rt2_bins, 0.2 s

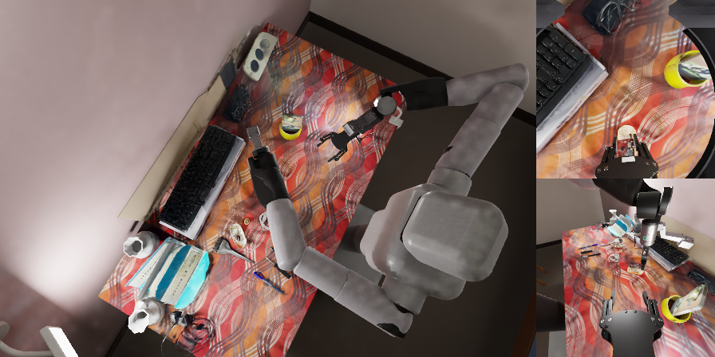R 328 -180 197, 41 74 -53, 87 -49 -1, 62. L 507 -33 53, 4 -5 -100, -68 -73 1, 38. Camera 369 198 1252, 9 -17 -98, -88 -47 0

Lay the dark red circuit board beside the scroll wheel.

0 128 128 128 128 128 128 28 122 151 126 130 130 89 141
